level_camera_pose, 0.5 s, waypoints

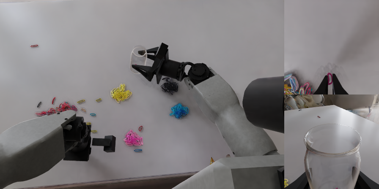R 53 881 506, -92 18 36, 36 0 93, 54. L -116 913 203, 2 100 -2, -3 -2 -100, 6. Camera 938, 7 92 39, 100 -7 0
R513720377408518536536500593054 L471728301502600498497498400006

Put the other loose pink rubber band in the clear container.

R514721376409519536537500593050 L492704341516599499498500400004
